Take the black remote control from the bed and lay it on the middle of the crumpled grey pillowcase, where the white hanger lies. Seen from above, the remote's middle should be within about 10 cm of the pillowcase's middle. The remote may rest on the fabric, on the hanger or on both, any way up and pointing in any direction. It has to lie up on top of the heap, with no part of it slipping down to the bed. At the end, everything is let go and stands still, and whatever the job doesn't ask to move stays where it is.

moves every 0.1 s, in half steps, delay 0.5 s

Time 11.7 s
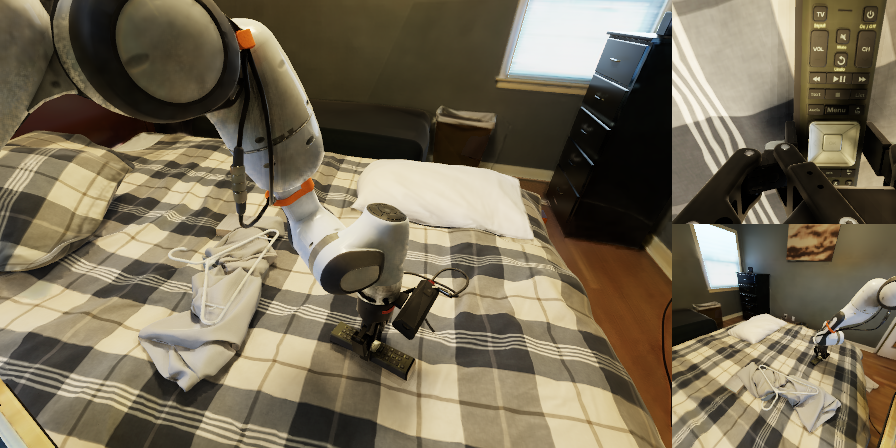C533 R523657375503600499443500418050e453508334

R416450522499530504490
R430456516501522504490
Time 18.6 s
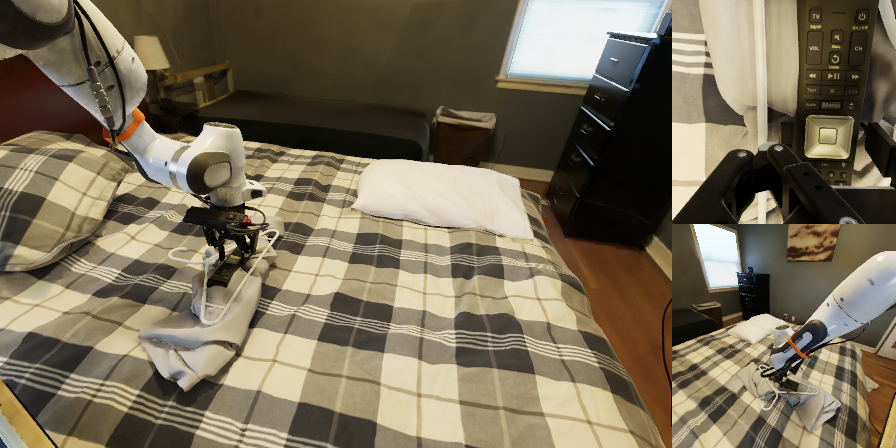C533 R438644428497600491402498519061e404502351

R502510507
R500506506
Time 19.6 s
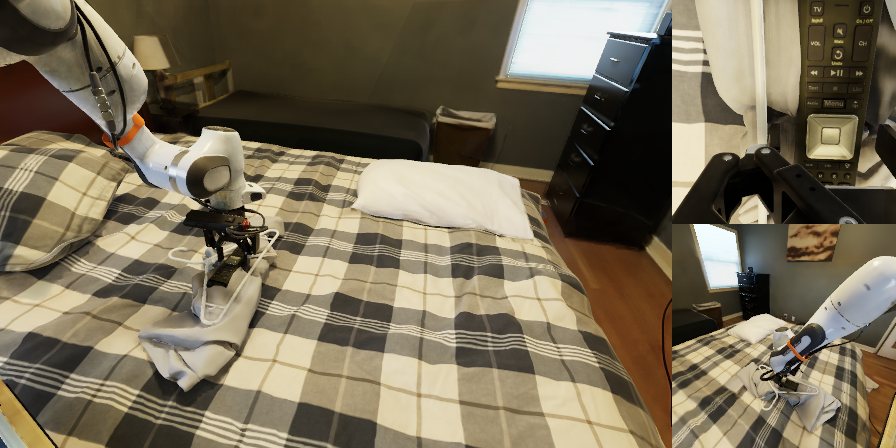C533 R438646429498600492402500520070e403504352

R496386467495498503500
R495430461493498502500
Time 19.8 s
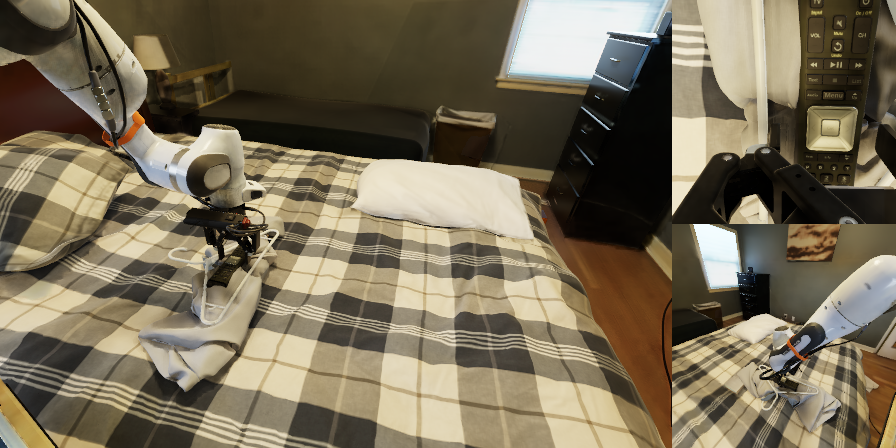C533 R439645430499600493402500520071e403503351

R499468458492498500500
R500490458492498498500
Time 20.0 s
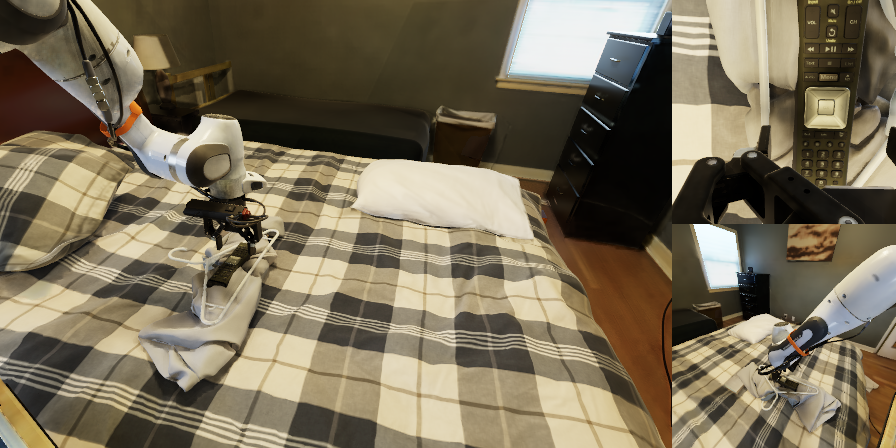C533 R439638432499600495402500521085e403500349

R501496463492498498500
R502494467492498498500
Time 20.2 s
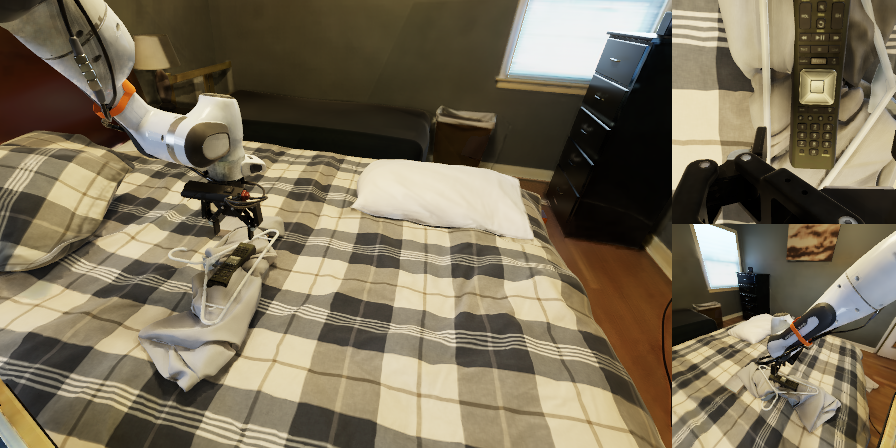C533 R439628434498600495402499521088e403495346

R501490475
R499488483
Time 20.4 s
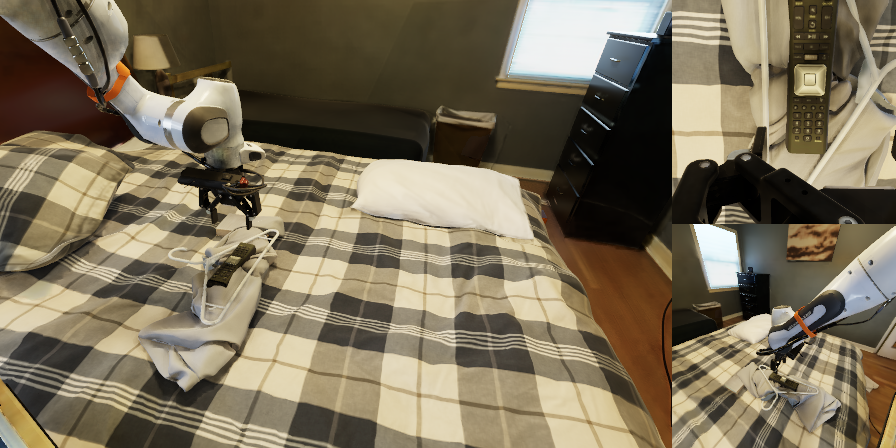C533 R439622434497600496402498521088e403492343

R499488491
R497492495
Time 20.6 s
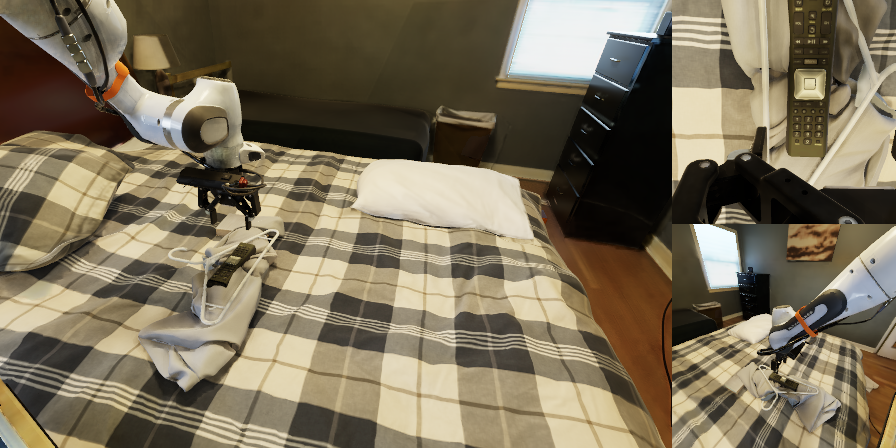C533 R439622432497600495402499521088e403491342

hold
hold
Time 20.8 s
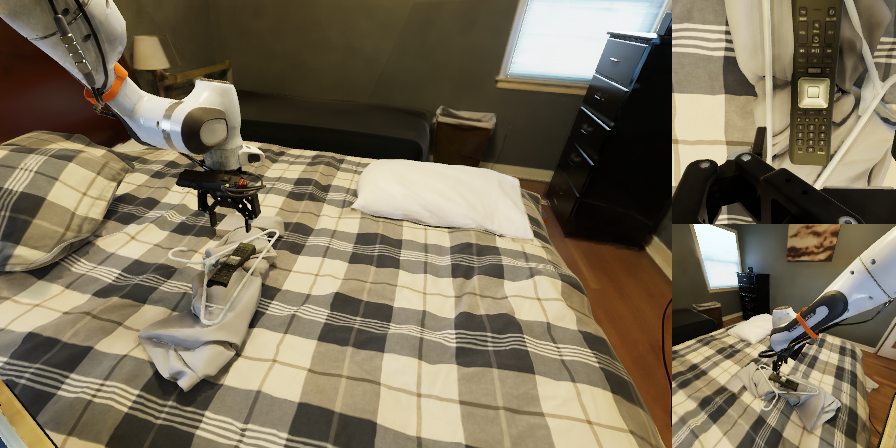C533 R439623430498600493402500520088e403491342

R501504503
R501504503
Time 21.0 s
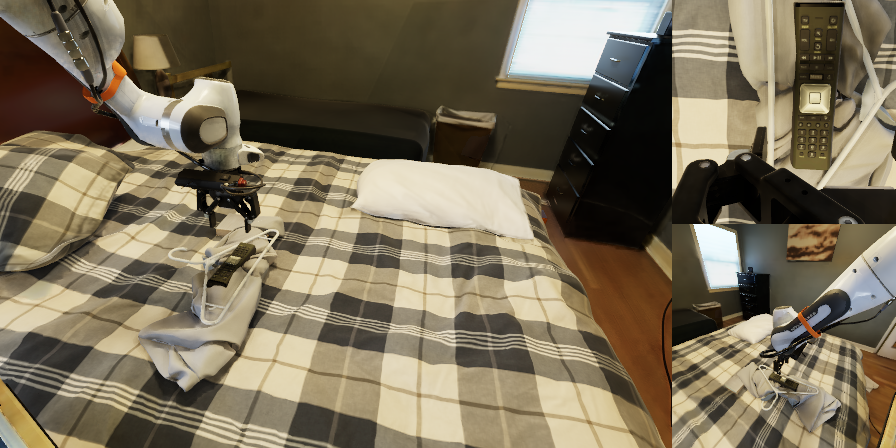C533 R439622429499600492402500520088e403490341

R501504503
R501504504
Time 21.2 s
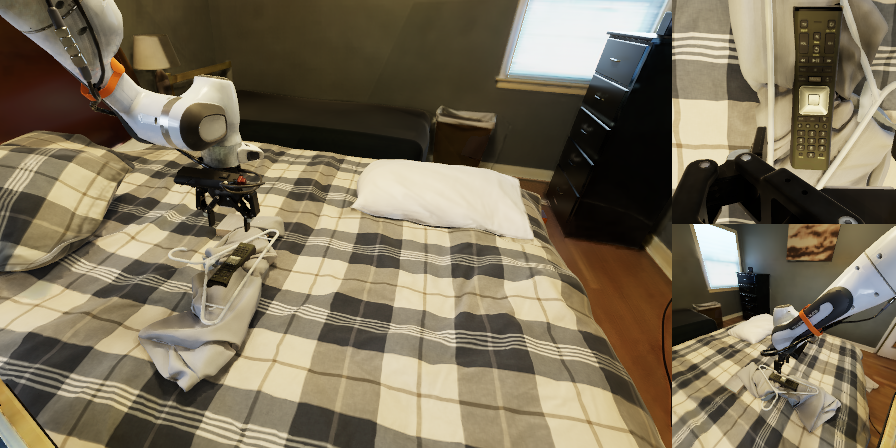C533 R439621429498600492402500520088e403490341

R501504503
R501504504
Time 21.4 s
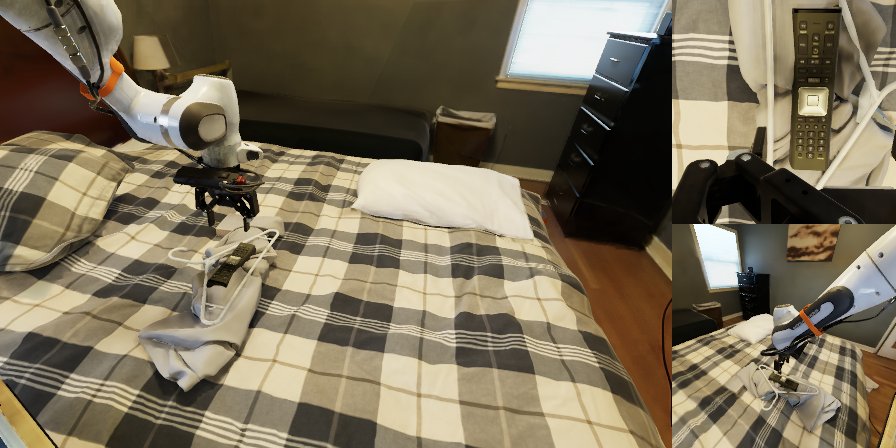C533 R438621428498600492402500520088e403489340

R501504504
R501504504
R501504504
R501504504
R501504504
R503502505
R503500505
R502500507
R503500505
hold
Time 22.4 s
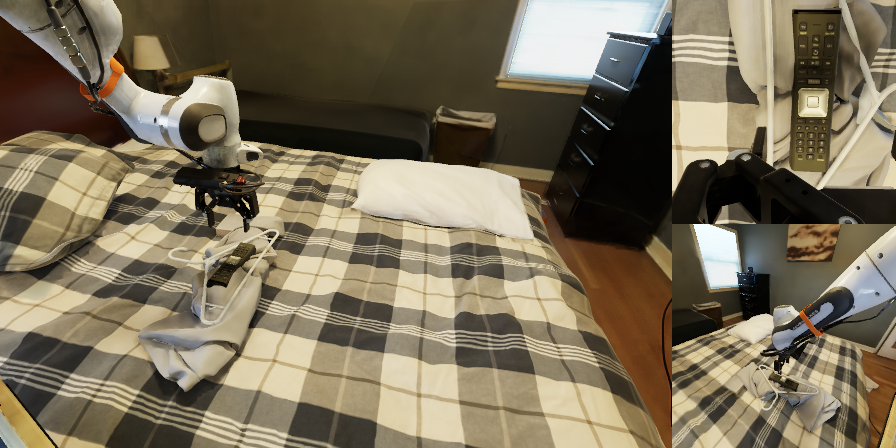C533 R438621428498600492402500520088e403489340

hold
hold
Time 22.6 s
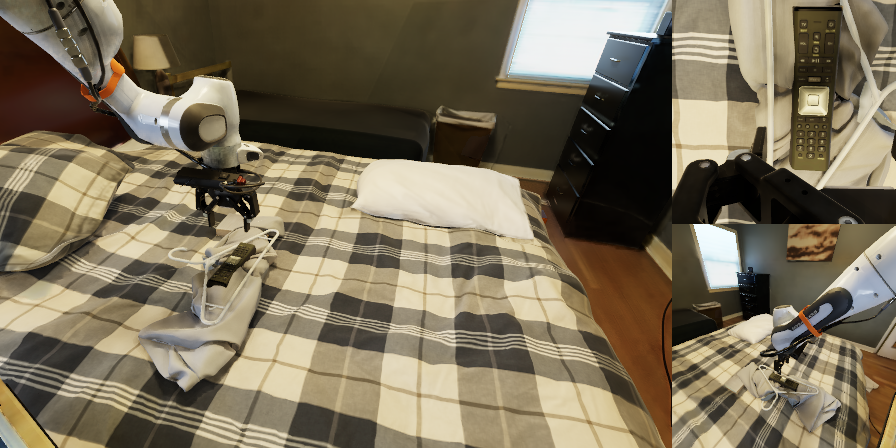C533 R439621429498600492402500520088e403490341

done
